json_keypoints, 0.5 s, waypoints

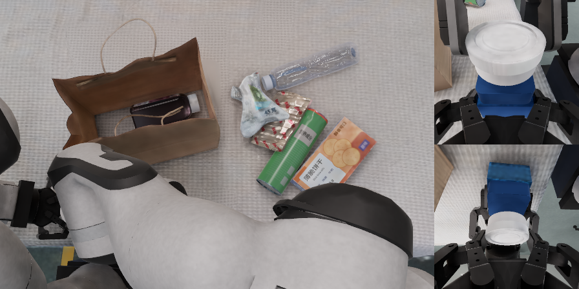R 181 283 109, -2 71 -71, -100 -4 -1, 54. L 182 287 24, -5 -82 -57, -100 6 0, 60. Camera 144 -15 1010, 21 1 -98, 4 -100 0
{"right": {"points": [184.0, 197.6, 193.9, 218.5, 284.2, 109.6, 144.2, 281.1, 108.9]}, "left": {"points": [187.7, 385.7, 91.8, 142.4, 289.3, 23.6, 222.2, 284.8, 23.8]}}

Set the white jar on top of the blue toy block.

{"right": {"points": [183.0, 192.4, 192.5, 197.1, 277.9, 107.8, 162.8, 276.7, 107.8]}, "left": {"points": [187.6, 387.2, 90.5, 162.2, 290.1, 21.8, 202.1, 287.8, 21.8]}}
